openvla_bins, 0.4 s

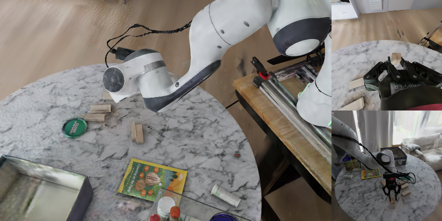R -66 -108 1130, 22 -8 97, 95 25 -20, 38. Camera 871, 0 -63 -78

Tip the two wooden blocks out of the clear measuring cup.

127 128 127 129 129 127 187
